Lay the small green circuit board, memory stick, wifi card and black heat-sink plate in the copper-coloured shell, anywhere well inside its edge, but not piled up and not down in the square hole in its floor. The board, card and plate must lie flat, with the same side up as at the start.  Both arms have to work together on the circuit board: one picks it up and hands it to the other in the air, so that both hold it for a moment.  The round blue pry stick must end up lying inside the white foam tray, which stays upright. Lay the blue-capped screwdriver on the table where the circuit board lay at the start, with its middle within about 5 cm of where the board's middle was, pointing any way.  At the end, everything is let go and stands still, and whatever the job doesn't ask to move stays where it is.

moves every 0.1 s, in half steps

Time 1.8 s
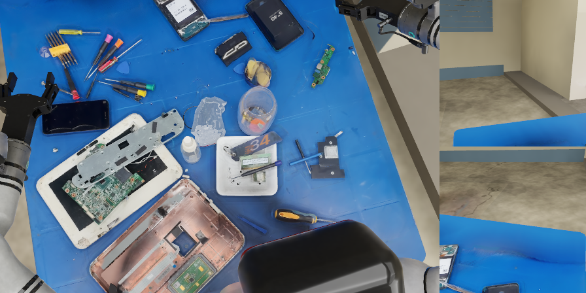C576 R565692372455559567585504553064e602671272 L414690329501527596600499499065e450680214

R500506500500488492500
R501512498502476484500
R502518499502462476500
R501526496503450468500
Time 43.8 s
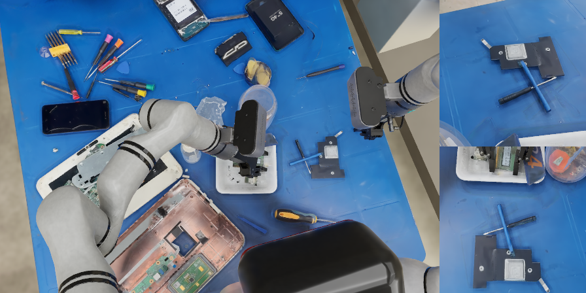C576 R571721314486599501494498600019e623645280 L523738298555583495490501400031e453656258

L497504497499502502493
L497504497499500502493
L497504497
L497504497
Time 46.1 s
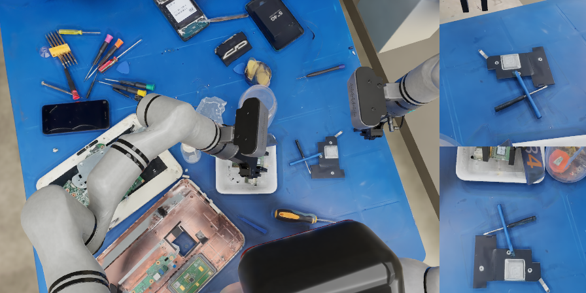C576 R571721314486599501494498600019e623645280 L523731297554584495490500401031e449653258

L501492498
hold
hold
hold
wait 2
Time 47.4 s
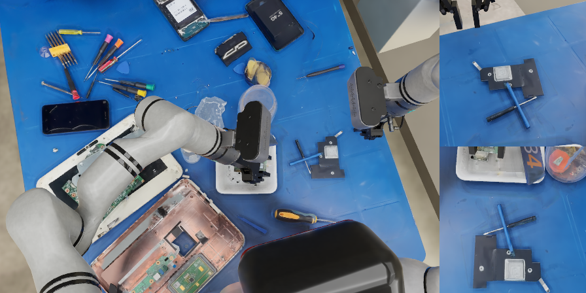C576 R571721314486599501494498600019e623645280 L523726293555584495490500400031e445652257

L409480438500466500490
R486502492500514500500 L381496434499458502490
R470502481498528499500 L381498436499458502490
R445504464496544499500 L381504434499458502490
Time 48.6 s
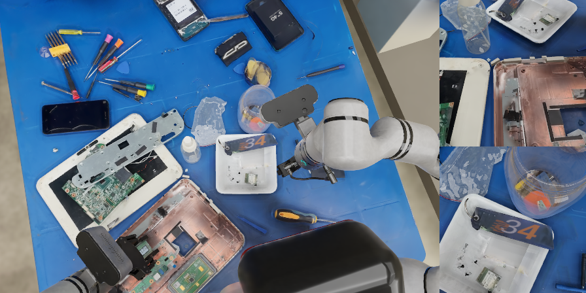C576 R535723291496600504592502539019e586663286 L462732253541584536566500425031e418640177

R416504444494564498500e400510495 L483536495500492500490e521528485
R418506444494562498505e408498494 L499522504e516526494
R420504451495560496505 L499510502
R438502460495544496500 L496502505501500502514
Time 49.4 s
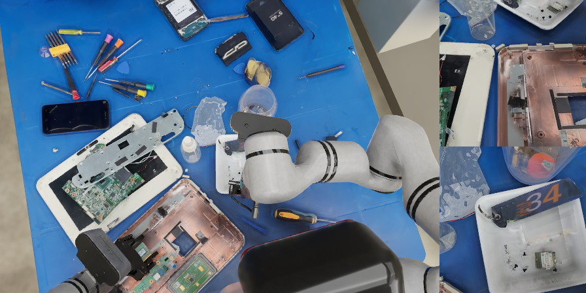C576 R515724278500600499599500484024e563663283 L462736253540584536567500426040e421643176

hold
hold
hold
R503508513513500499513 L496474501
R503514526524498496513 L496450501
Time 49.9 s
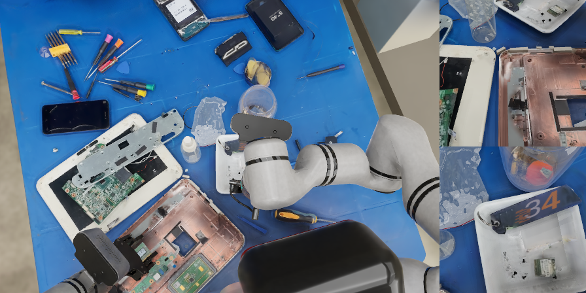C576 R516726281501600506599500484032e563663283 L461732253541584537567500426040e420641175

R505524543539496494508e492488508 L456438509502494501500
R506534555552494493500e485484508 L418436513502488501500
R504538547540492497500 L392442516500484500500
R498540531523494498500 L390448515501484498500
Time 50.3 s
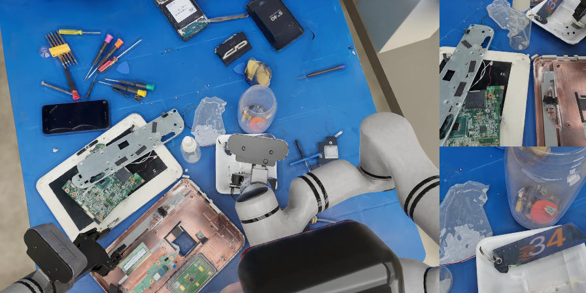C576 R517732289504594533599500487036e561662284 L448721256538583540572500431040e417631174

R499536512511498499500 L389450519501484498500
R498528501e493488509 L395450519501484496500
R499516498e492480514 L422460518502490499500e493496511
R499506504 L449474513502494499500
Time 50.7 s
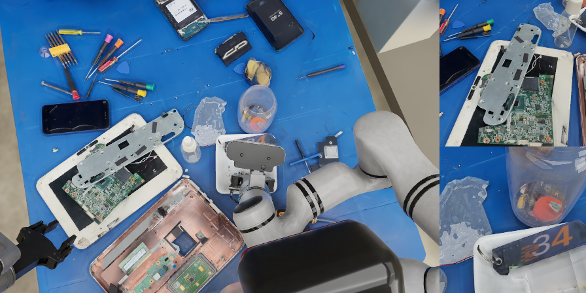C576 R517738291504593537599500488036e560661285 L425711260535582545579500439040e416627176

R499506502 L479488507
R500506500 L495494505
R500504500500500500494e492482512 L501496502
R500502500500502500494e490478514
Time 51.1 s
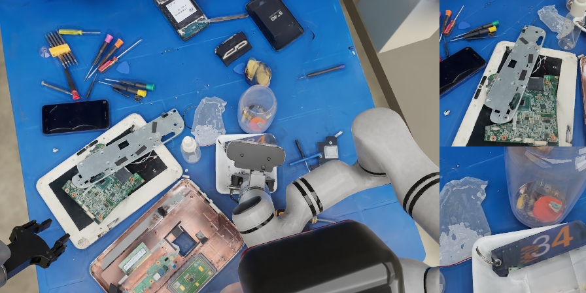C576 R517739291505592538599500487033e559659286 L423710260535582546580500440040e415628177

R500502500498500499491
R498502499500498500494
R501502498500498500483
R501502498500500500485e496490507
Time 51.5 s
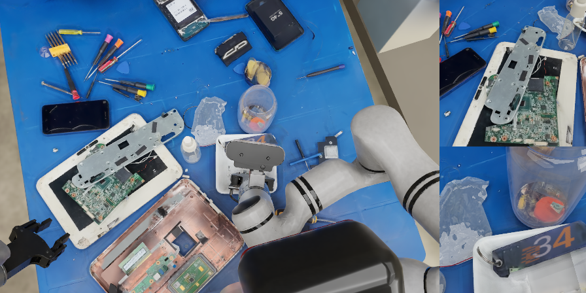C576 R517739291504592538599500488026e559658286 L423710260535582546580500440040e415628177

R501502498498500499488e494490507
R501500498498500499488
R501500498500500500488
hold
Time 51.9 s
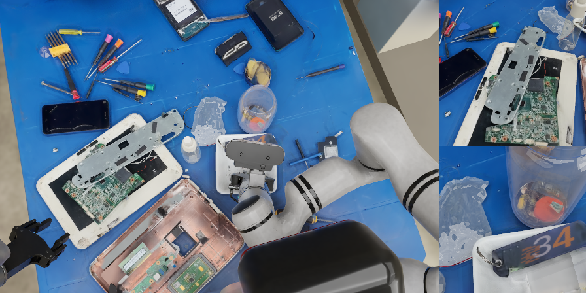C576 R517739291505593538599500488026e558657287 L423710260535582546580500440040e415628177

hold
hold
hold
hold
hold
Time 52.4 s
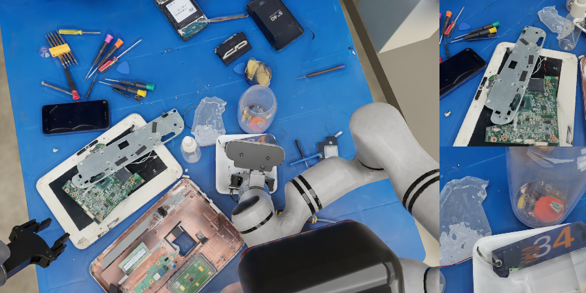C576 R517739291505593538599500488026e558657287 L423710260535582546580500440040e415628177

R498482499485500502490
R497464497472500503490
R481454503470486502490
R465454492470470502490
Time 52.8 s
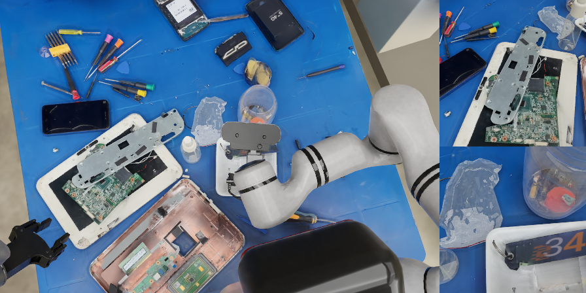C576 R514732288501598518600499498026e561652292 L423710260535582546580500440040e415628177

R446470485482452499490
R437486479492438498490
R428492468494434500490
R428492468494432500490
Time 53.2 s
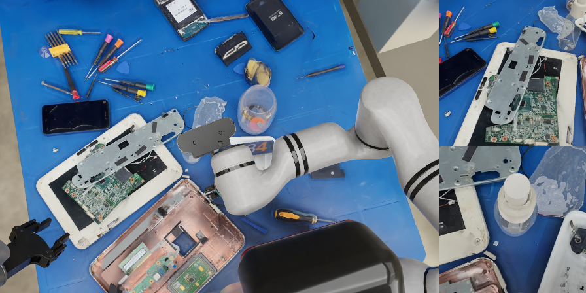C576 R502730282497600508590499544026e554646292 L423710260535582546580500440040e415628177

R430490466498434501490e448468486
R431490464501434504490e452468485
R431490464506434514490
R431490464511436522490
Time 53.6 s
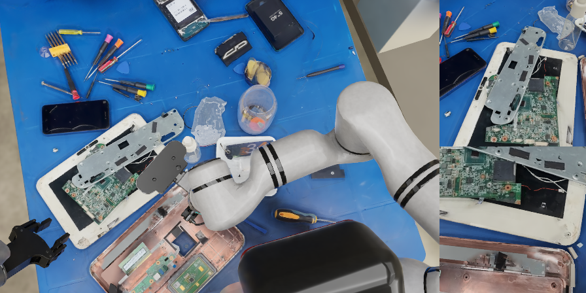C576 R487728274486599506558503582026e547641290 L423710260535582546580500440040e415628177

R433490463512436524490
R431488463512436524490
R437492464512438524490
R443496468512440524490e499488504
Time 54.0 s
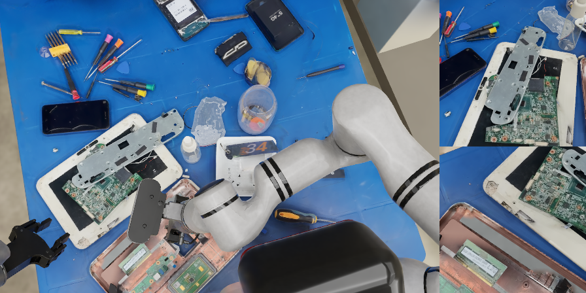C576 R474727265467594502512502599026e546642289 L423710260535582546580500440040e415628177

R462522479506464514490e496498499
R474540495504486507490
R490544499503494503490
R496536499
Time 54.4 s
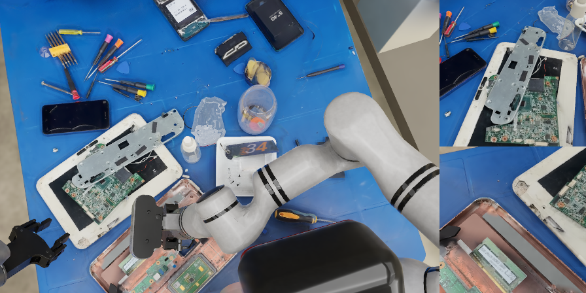C576 R470734263462593500500500600026e545643288 L423710260535582546580500440040e415628177

R497522503
R497510503e490488499
R497502503502500501514e491484502
R496496507502500501511
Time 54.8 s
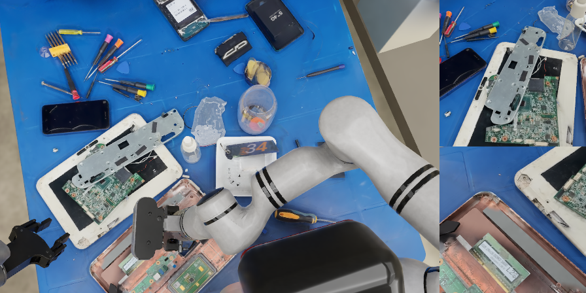C576 R470736262463593499500501600032e544643287 L423710260535582546580500440040e415628177

R496498507502500501507
R498498508
R496498505
R499498504
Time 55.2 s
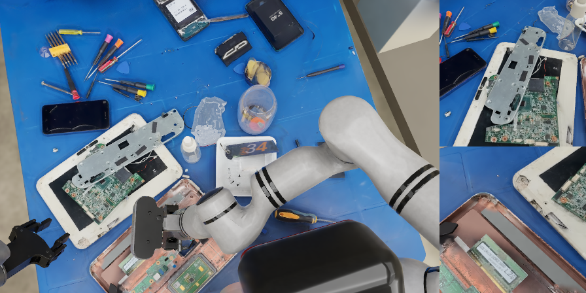C576 R470736263462593500500500600036e544643287 L423710260535582546580500440040e415628177

hold
hold
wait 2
R500476500
R499452502
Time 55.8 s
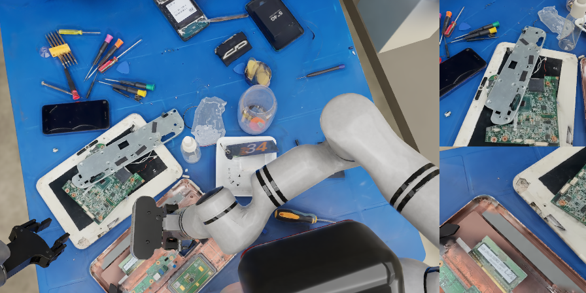C576 R470733263462593500500500600036e545641289 L423710260535582546580500440040e415628177

R536448520501496496500
R576454540503492490500
R600472559502492486500
R605486562502492486500
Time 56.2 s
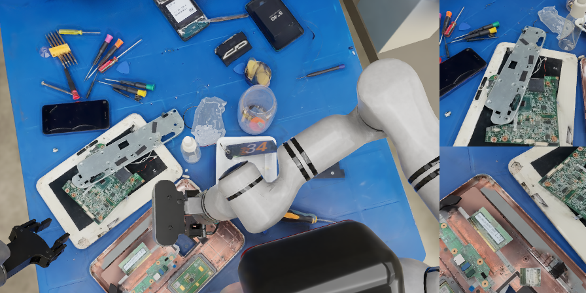C576 R485725270469595498492499600036e555633297 L423710260535582546580500440040e415628177

R611494564502494484500
R612492562502492484500
R612494560504492486500
R613496558504492486500e589486516
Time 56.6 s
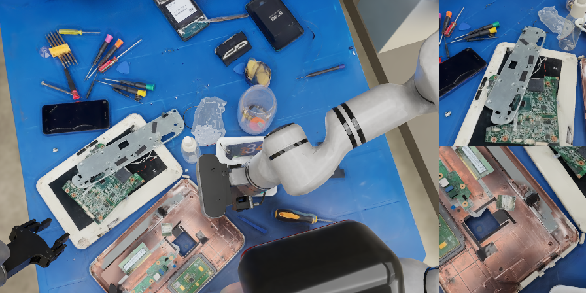C576 R508723281479598499483498599036e571627303 L423710260535582546580500440040e415628177

R615500556502492484500e587492509
R614502554500494484500
R614506552502494486495
R616508553502492486495
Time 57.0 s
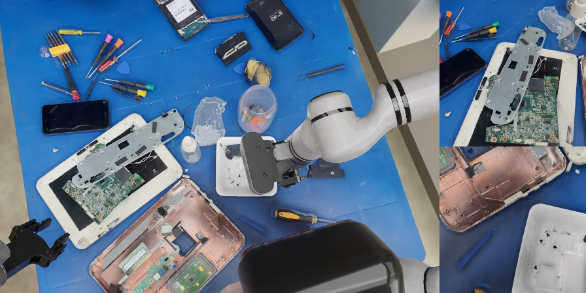C576 R531724292490599499475498597033e588624303 L423710260535582546580500440040e415628177

R613510550502492484500
R609510549502494486500
R584510535501496490500e554502486
R559508527502500492500e539506488
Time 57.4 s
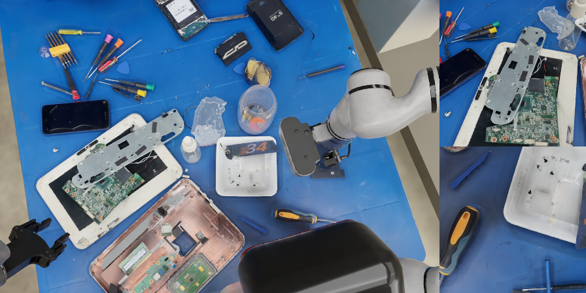C576 R551726301499600500469500595031e599622301 L423710260535582546580500440040e415628177

R528504512
R511500505
hold
hold
hold
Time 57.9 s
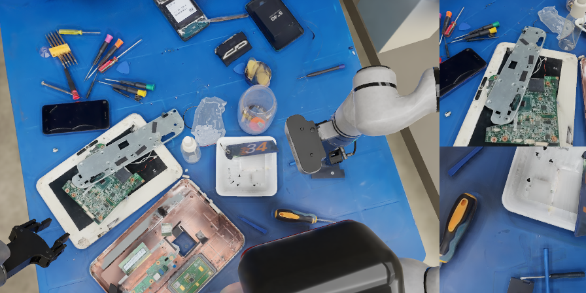C576 R553726302500600501469499595031e600623301 L423710260535582546580500440040e415628177

R481516493500500500489
R462530486500500500489
R448548479498500501493
R445560481
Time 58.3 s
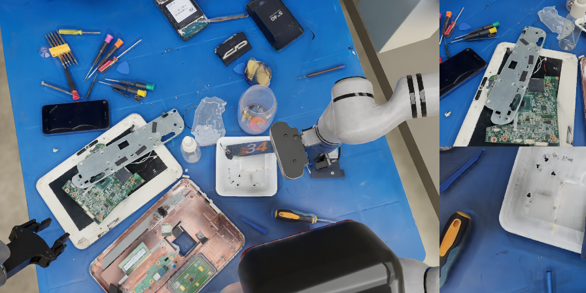C576 R547732300500600501470500595021e595628302 L423710260535582546580500440040e415628177

R465552484
R484536489
R497522497
R499512498e502524494
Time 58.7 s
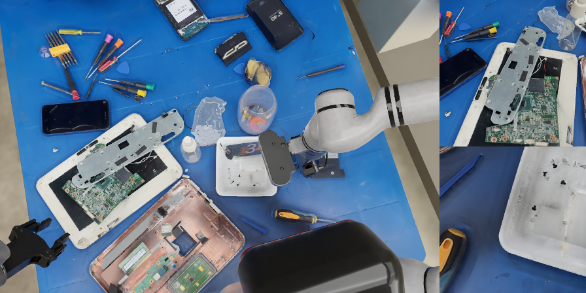C576 R543740299500600500470500595020e590634302 L423710260535582546580500440040e415628177

R498508499500500500491e504522493
R501508498501500498491
R499504498500500500490
R498504499500500500495
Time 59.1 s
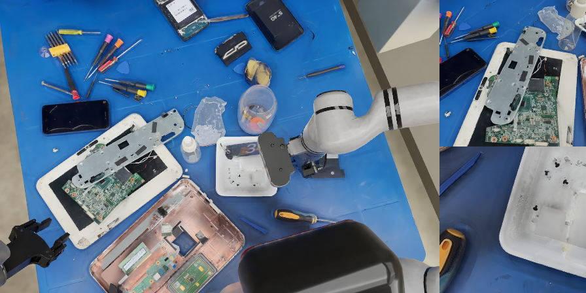C576 R543741299500600500470500595008e590637301 L423710260535582546580500440040e415628177

R500502500500500500490
R498502499500500500493
R498502499500500500495
R500500500500500500495
R501500498500500500495
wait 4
R500480500
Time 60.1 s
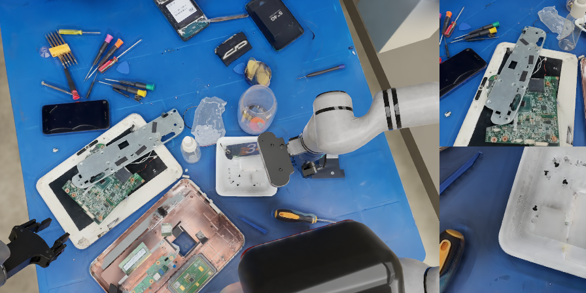C576 R543741299500600500470500595005e590637301 L423710260535582546580500440040e415628177

R500458500
R470440502502508501495
R445432497502516501495
R408456489499520502495
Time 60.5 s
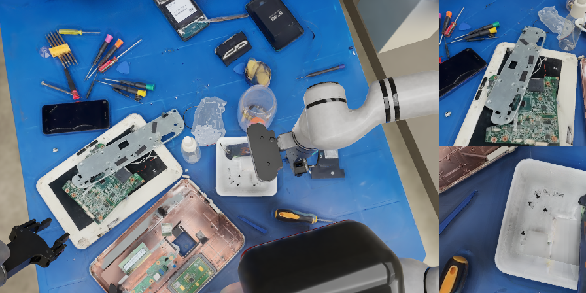C576 R535730298500600500479500598005e584632302 L423710260535582546580500440040e415628177

R392484487500526500495
R385500481500526500495
R388506478498524499495e395530475
R424528481498516499495e426540474
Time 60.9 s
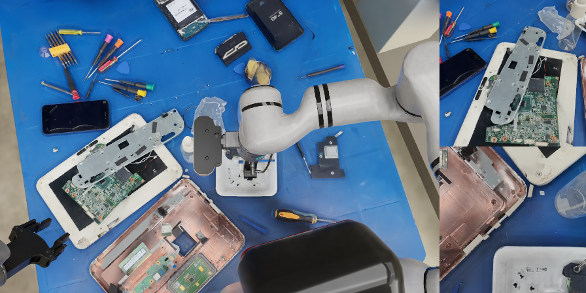C576 R513730296500600500499500600005e565635300 L423710260535582546580500440040e415628177

R459550485500508500495
R486548492
R493536494
R498522499
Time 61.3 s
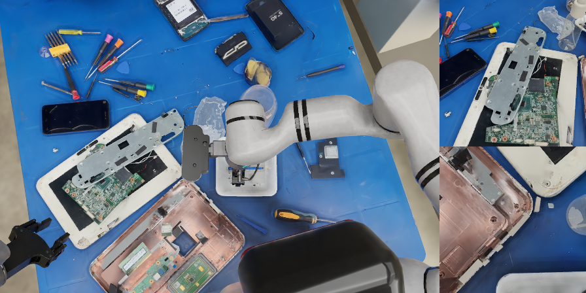C576 R509738294500600501501499600005e560641297 L423710260535582546580500440040e415628177

R498510499
R500504500500500500514
R500502500500498500511
R500500500500500500507
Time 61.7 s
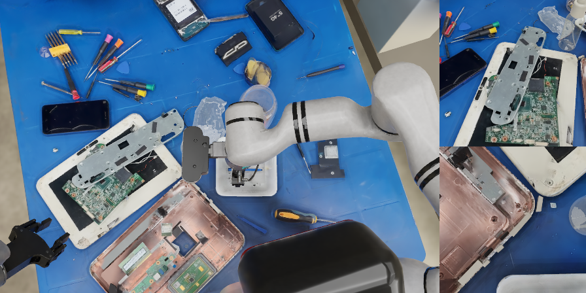C576 R509739294500600501501499600015e560641296 L423710260535582546580500440040e415628177

hold
hold
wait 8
R500476500
R502454501
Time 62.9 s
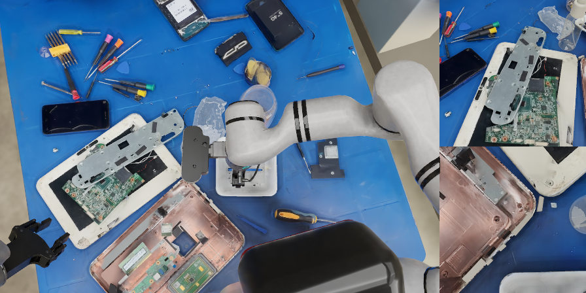C576 R509736294500600500501500600015e561640297 L423710260535582546580500440040e415628177

R522446502500520500500
R546452498500542500500
R567470498500556500509
R578486496500566500509
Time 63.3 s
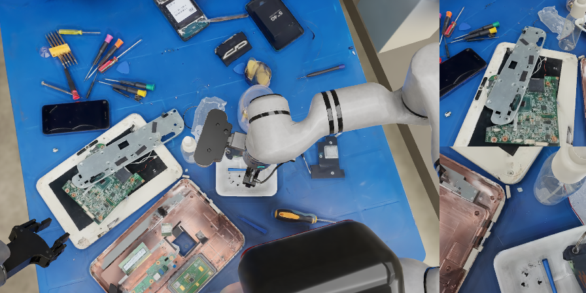C576 R519728292499600500536501593020e570637301 L423710260535582546580500440040e415628177

R582492497501568498511
R580492495501566498507e579518499
R578494494502566501509e583522492
R581496493500568500506
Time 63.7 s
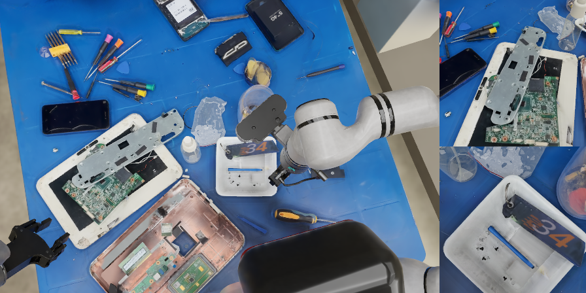C576 R535727290500600500578500563032e587639300 L423710260535582546580500440040e415628177

R581496493500568500509
R583496494501568498507
R581496491501566498509
R579496493500564500506
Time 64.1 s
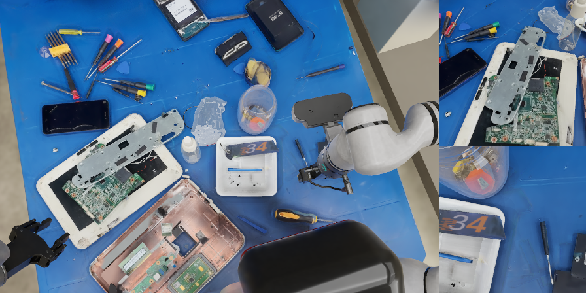C576 R551726288499600500599501516043e602641296 L423710260535582546580500440040e415628177

R561498496500548500506e563512467
R544500498501532498500e542512474
R519500497500516500500
R506500500
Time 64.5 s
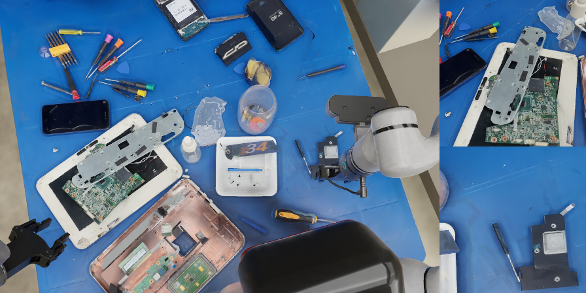C576 R558725287500600500600500496047e611642292 L423710260535582546580500440040e415628177

hold
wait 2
R501514525500498500510
R505528549500496500510
R511546567501500498506
